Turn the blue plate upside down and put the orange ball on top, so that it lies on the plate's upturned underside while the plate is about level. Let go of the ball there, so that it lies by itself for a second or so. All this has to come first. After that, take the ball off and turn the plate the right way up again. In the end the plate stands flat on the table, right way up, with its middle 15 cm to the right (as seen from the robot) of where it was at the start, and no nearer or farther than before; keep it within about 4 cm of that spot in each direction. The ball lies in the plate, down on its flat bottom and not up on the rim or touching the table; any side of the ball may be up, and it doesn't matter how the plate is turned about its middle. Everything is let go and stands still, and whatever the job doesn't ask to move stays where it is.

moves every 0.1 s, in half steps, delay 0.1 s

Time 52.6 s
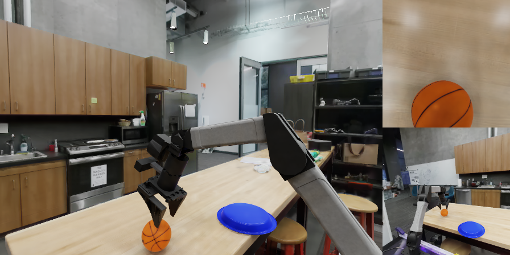C504 R483580394463590521550500586072

R480522502
R479524500
R477522501
R479518503
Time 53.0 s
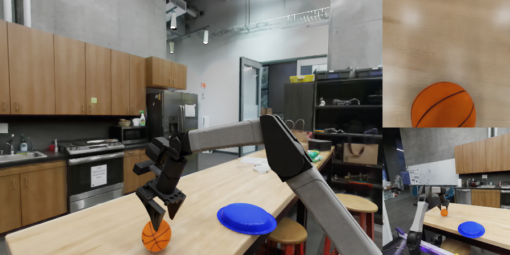C504 R482582393463590521550500587072

R479522503
R479524503
R479520503
R481522503
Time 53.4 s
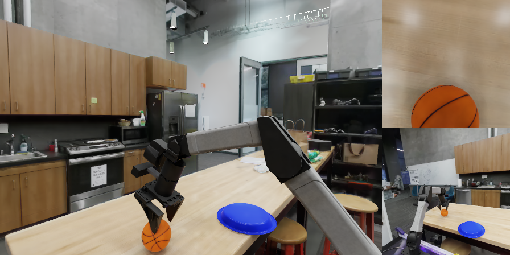C504 R481585393463591521550500587072

R484522503
R486522505504504505500
R489528502
R492536499
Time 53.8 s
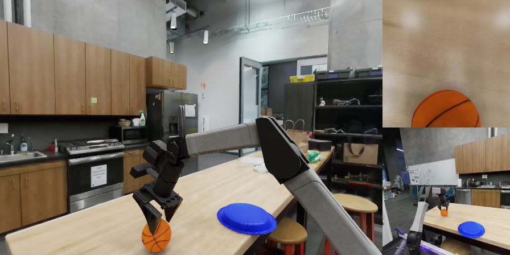C504 R479585394461589522550500587072

R496540495
R500540497
R502540499
R502538499
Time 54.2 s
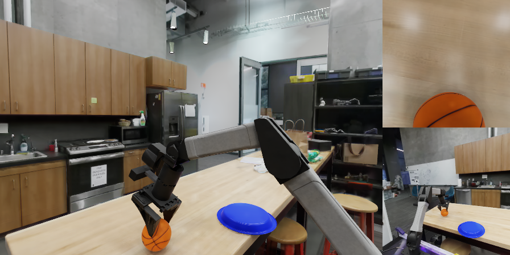C504 R478587394460589523549500587073

R500500500500500500500
R500500500
hold
hold
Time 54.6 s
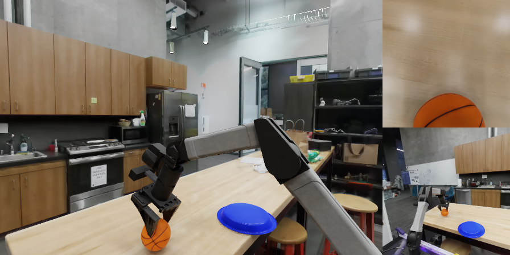C504 R477586394459588523549500587073

R502506499
R503510497
R503510497
R502508499
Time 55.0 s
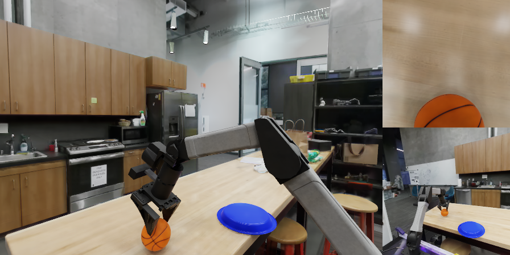C504 R478586394460588523549500587073

R502506499
hold
hold
hold
R500502500501500502479
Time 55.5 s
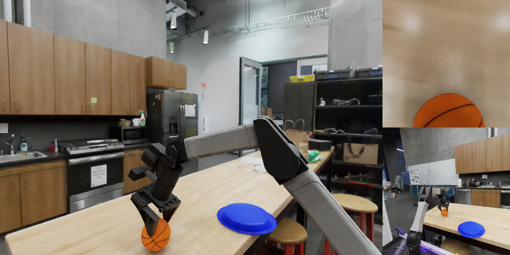C504 R478587394460589523549500587073

R500502500501500502479
R500502500501500502482
R500502500501500502485
R500502500501500502486
